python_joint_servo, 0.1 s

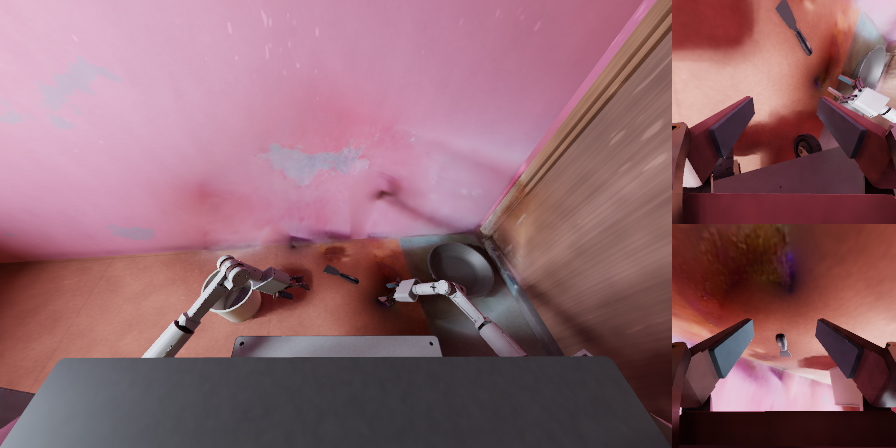R joints 115 -71 -123 -51 62 46 118, 536 -216 96, 31 45 -84, -83 56 0, 68. L joints -87 -83 126 -112 -22 82 -54, 457 135 285, 13 -48 -87, 23 -84 49, 69. Torso joints 129. Base. Camera 113 -2 1085, 64 0 -77, 0 -100 -1
right.servo_j([2.002, -1.245, -2.144, -0.886, 1.083, 0.803, 2.068])
right.gripper.move(0.068)
left.servo_j([-1.515, -1.445, 2.193, -1.958, -0.383, 1.424, -0.937])
left.gripper.move(0.069)
torso.move(0.129)
base.move(0.000, 0.000, 0.000)

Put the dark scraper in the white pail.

left.gripper.move(0.070)
base.move(0.010, 0.003, 0.018)
